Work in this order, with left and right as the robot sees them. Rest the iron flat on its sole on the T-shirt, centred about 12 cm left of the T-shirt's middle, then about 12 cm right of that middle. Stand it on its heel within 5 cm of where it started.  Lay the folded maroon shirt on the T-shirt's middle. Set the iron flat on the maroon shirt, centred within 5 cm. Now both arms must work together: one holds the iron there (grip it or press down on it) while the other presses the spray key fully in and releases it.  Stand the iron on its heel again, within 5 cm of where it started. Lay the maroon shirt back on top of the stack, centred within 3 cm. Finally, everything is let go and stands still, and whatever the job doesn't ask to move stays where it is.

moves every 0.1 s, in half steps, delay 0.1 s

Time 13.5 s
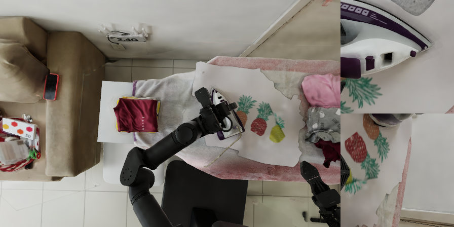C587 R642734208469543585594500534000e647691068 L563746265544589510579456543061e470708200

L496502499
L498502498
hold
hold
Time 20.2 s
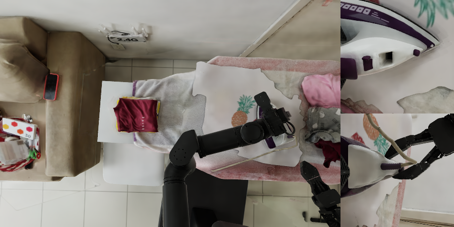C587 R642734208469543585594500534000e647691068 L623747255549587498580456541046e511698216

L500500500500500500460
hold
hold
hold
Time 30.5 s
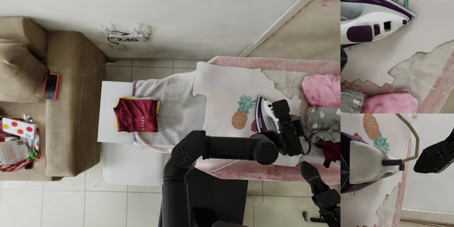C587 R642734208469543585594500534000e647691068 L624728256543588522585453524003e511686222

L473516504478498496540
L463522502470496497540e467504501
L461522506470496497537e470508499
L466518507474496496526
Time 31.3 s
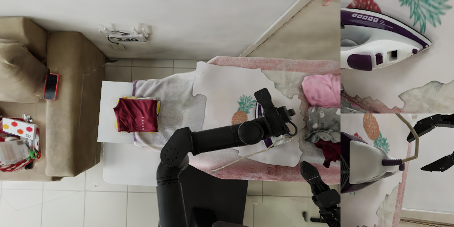C587 R642734208469543585594500534000e647691068 L615732255546589497583458538075e504688221

L498504500
L500504498
hold
hold
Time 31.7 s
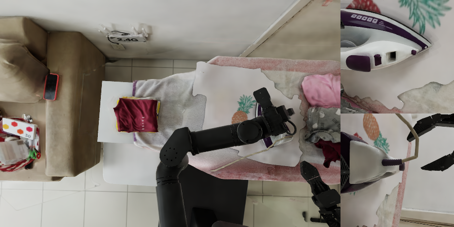C587 R642734208469543585594500534000e647691068 L614733256546589497583458538075e504688221

hold
hold
hold
hold
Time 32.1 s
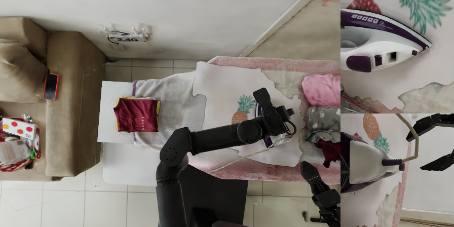C587 R642734208469543585594500534000e647691068 L614733255546589497583458538075e504688221

hold
L504512499
L510522500
L517540495498502500500
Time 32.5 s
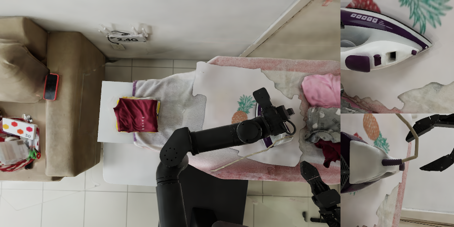C587 R642734208469543585594500534000e647691068 L615734256547588497582458539075e504689221

L523548494
L521550495e525534484
L521546495e525534484
L519534493498500498495
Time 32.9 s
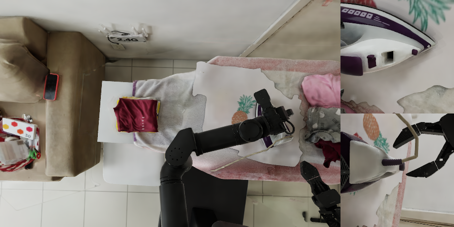C587 R642734208469543585594500534000e647691068 L619743255547588496583458538075e508693219

L512524498500500498495
L506512499500500500460
L502506498500500502460
L502500498500500502460
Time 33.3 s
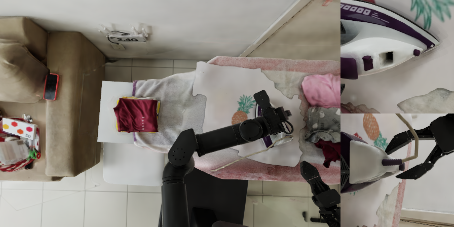C587 R642734208469543585594500534000e647691068 L621747255547588496582458538055e510696218

L502500498500500500460
L500500498500500500460
L500500498500500500460
hold
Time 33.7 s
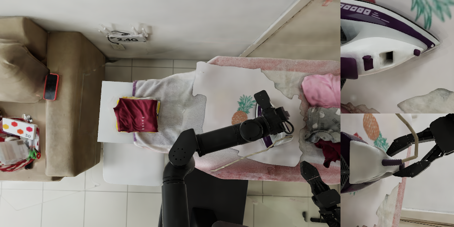C587 R642734208469543585594500534000e647691068 L621747255547588496582458538046e510696218

hold
hold
hold
hold
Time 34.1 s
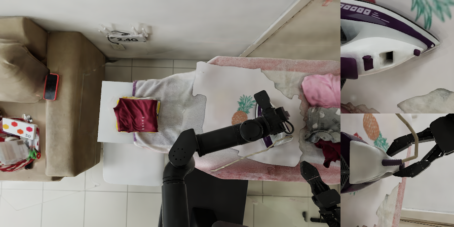C587 R642734208469543585594500534000e647691068 L621747255547588496582458539046e510696218

hold
hold
hold
hold
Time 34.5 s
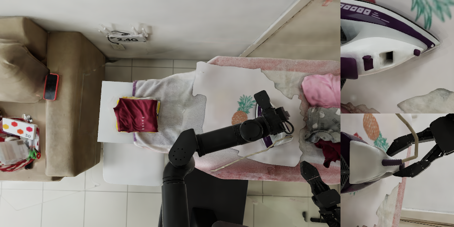C587 R642734208469543585594500534000e647691068 L621747255547588496582458539046e510696218

hold
hold
hold
hold
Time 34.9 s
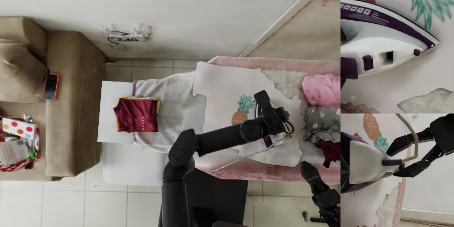C587 R642734208469543585594500534000e647691068 L621747255547588496582458539046e510696218

hold
hold
hold
hold
hold
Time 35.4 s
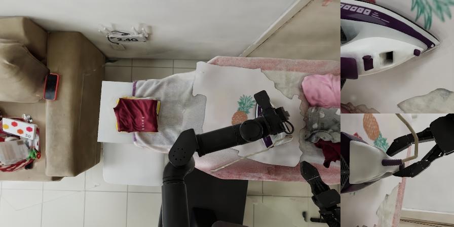C587 R642734208469543585594500534000e647691068 L621747255547588496582458539046e510696218

hold
hold
hold
hold
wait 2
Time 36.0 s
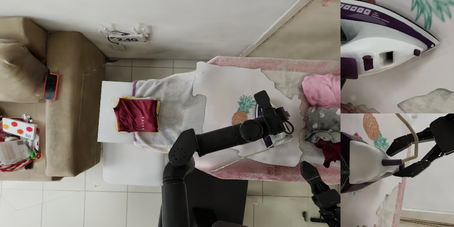C587 R642734208469543585594500534000e647691068 L621747255547588496582458539046e510696218

hold
hold
hold
hold
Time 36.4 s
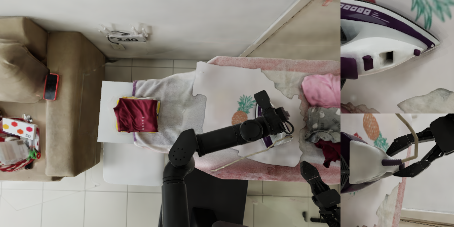C587 R642734208469543585594500534000e647691068 L621747255547588496582458539046e510695218

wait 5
L500482500
L500462500
L503430505510502502490
L508400515520502499490
L515400519536506500490
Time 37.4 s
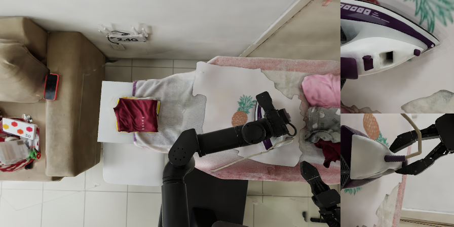C587 R642734208469543585594500534000e647691068 L620742253544590497584460536046e510693219

L515420517544508503490
L509446510540506505490
L505458507536504504490
L483460505540506503490e473462514
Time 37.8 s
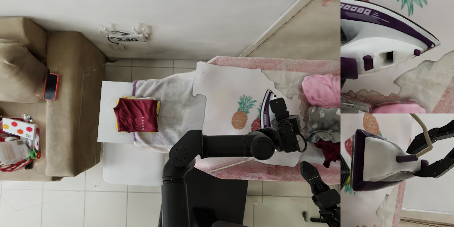C587 R642734208469543585594500534000e647691068 L621731254540590518588457521046e509688221

L467456505546508504490e455458515
L443452501552508505490
L433448491554510503490
L410450483554510503490
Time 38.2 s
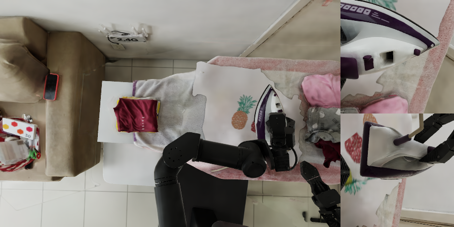C587 R642734208469543585594500534000e647691068 L612726253537582544591458502046e500683222

L396450479556510503490
L382458476554510503490
L377464471555510501490
L373472471551510500490
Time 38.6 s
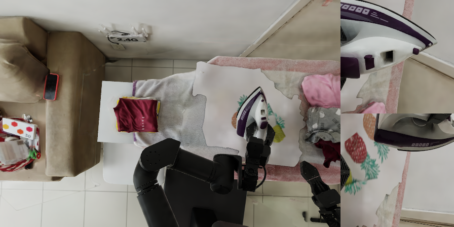C587 R642734208469543585594500534000e647691068 L588720249538561570592466480046e478682217

L371484468547510500490
L369494470547508500490
L369500470545506499490e364504356
L367510470542506501490e384492347
